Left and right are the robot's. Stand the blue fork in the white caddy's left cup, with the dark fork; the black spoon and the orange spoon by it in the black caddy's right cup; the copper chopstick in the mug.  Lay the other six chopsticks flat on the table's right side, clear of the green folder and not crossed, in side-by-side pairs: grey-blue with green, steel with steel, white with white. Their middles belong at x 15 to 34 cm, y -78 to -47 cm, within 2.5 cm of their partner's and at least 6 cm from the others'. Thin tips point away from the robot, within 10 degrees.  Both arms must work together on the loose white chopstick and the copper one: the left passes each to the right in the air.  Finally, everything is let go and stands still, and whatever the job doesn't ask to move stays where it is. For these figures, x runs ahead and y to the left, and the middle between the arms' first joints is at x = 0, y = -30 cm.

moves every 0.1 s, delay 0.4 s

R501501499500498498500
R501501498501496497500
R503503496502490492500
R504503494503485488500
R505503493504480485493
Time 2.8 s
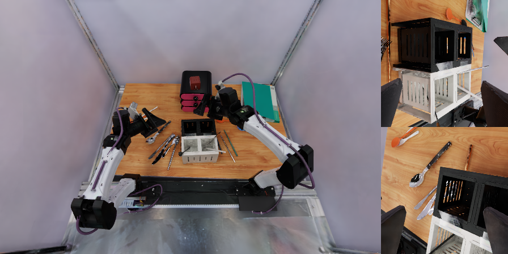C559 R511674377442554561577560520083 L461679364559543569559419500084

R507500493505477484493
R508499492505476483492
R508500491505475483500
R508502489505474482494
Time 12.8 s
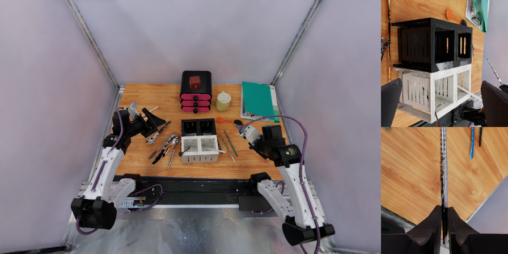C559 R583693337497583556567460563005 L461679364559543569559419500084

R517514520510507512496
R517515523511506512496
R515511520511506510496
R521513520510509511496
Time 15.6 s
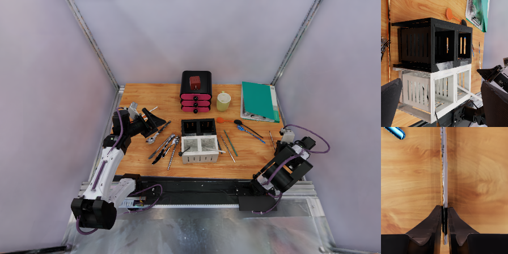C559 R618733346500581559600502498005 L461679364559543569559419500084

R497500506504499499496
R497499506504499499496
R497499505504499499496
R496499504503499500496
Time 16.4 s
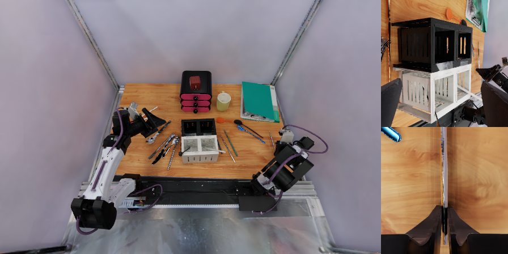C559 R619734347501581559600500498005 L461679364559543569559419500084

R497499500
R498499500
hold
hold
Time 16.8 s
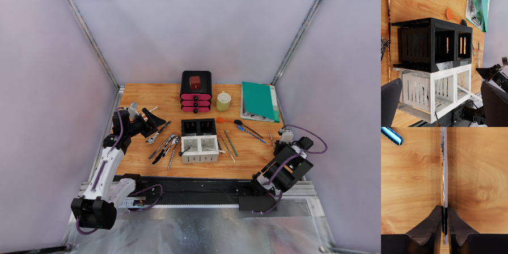C559 R619734347501580560600499499005 L461679364559543569559419500084

hold
hold
hold
R501499499500500500514
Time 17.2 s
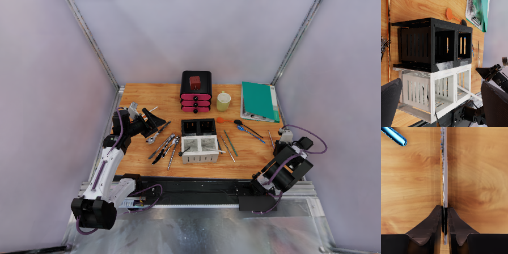C559 R618734348500579561600500499005 L461679364559543569559419500084

R501499500500500500509
R501499500500500499507
R503499500
R503499500
R503499500
R503500500
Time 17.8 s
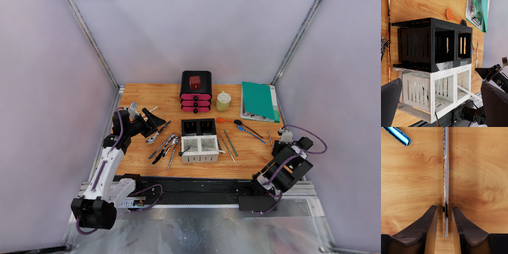C559 R617734348499579561600502500015 L461679364559543569559419500084

R503498500
R503497500
R501487503500499499500
R499477505501497500500
R494473516503491501500
R489473527506484501500
R480482536508478503500
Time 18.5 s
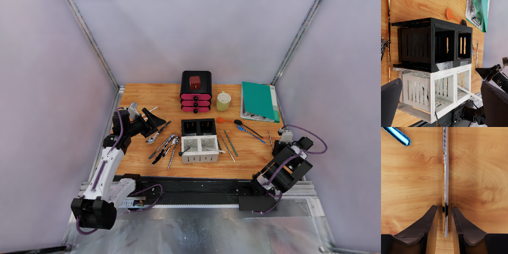C559 R617733348499579561600501500013 L461679364559543569559419500084

R474490539509474505500
R474494541510473506500
R475493543511472506500
R476490545513472505500
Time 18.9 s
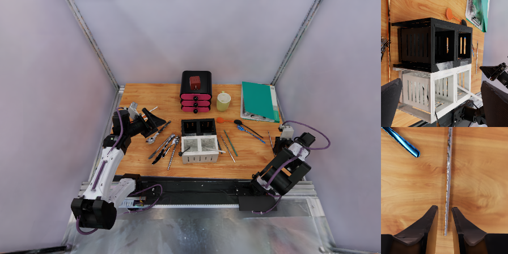C559 R616727352495577563600500507013 L461679364559543569559419500084

R476489546513472505500
R481490534511479504500
R483491530510481504505
R483492526509482504505
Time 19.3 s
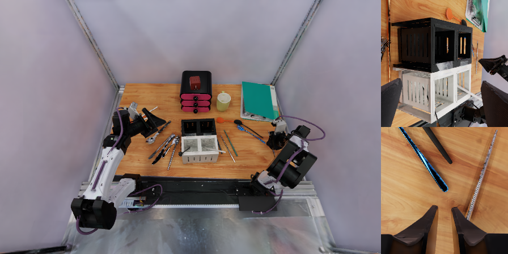C559 R608726362475573564595505532013 L461679364559543569559419500084

R483493527509482504500
R486495522507486504500
R487498517507487504500
R489501514506487504500
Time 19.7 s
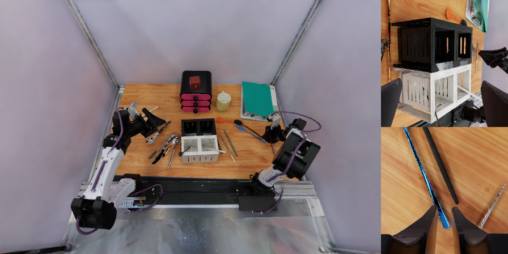C559 R603725372460567563586504551016 L461679364559543569559419500084

R489502514506486504500
R490503513506487504500
R490501510506489504500
R491502508505490504500
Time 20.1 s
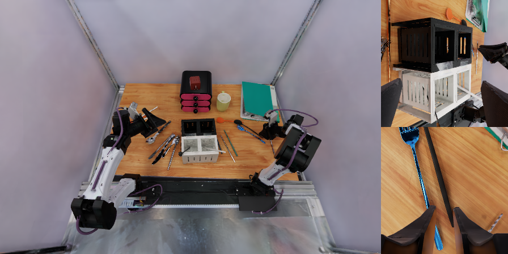C559 R600725377451563561579503561017 L461679364559543569559419500084

R492503506505490504500
R493504506504491504500
R494503505504493504500
R494500504503495504500
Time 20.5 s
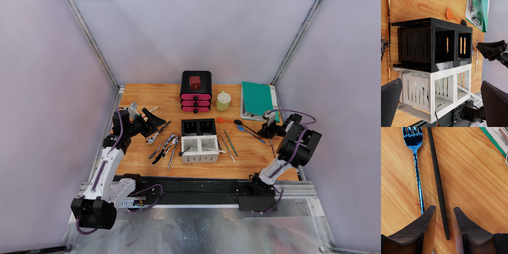C559 R599727380444560557573502569017 L461679364559543569559419500084

R495497504503497503500
R496496504502498503500
R497497504502498503500
R496497504502498504500
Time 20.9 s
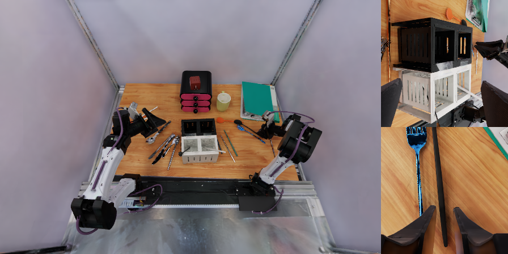C559 R598729380440558555568500573017 L461679364559543569559419500084

R497497503501498503500
R497499502
R498500500
hold
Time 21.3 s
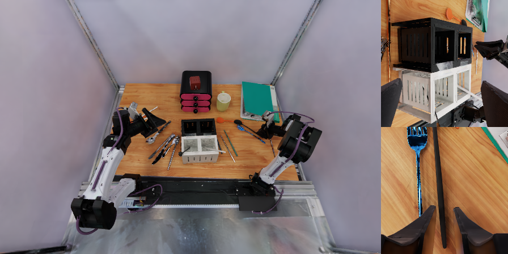C559 R598728381439557555567499574017 L461679364559543569559419500084

hold
hold
hold
hold
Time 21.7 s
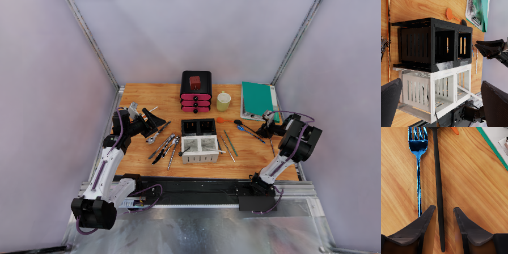C559 R597728382437555555566500575017 L461679364559543569559419500084

R499502499500497500500
R497503497500493500500
R497508497500493500500
R497511496500495500500
R497512496
R498511497
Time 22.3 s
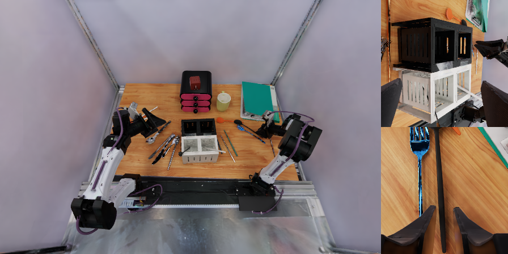C559 R597728382436555554565501576017 L461679364559543569559419500084

R498511497
R498512497
R498513497
R497513496
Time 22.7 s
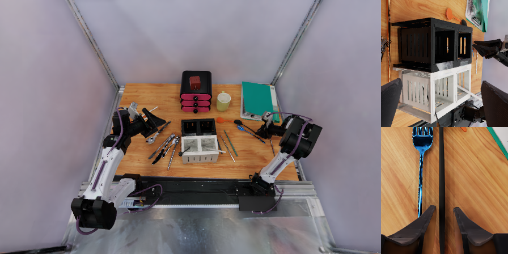C559 R597731381434555551561501579017 L461679364559543569559419500084

R496511495
R496508494
R497508493
R497508493
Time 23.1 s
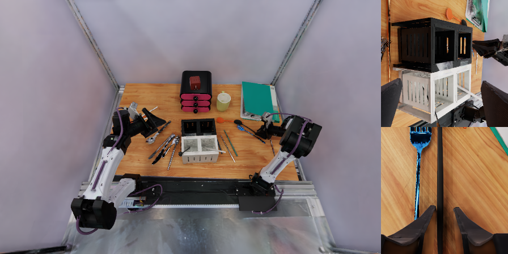C559 R597733382434555550561500579017 L461679364559543569559419500084

R497508493
R497508493
R497508493
R498508493
